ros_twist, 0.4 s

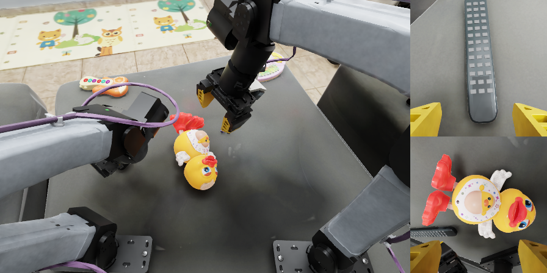R 261 2 174, -1 30 -95, -76 -63 -19, 62. L 212 249 80, 40 53 -75, 80 -60 0, 56. Camera -70 26 551, 58 0 -81, 3 -100 2

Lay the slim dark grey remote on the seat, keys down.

right_twist: {linear: {x: 0.000, y: 0.000, z: 0.000}, angular: {x: 0.00, y: 0.00, z: 0.00}}
right_gripper: {position: 0.063}
left_twist: {linear: {x: 0.009, y: 0.024, z: -0.020}, angular: {x: -0.05, y: 0.06, z: 0.12}}
left_gripper: {position: 0.056}
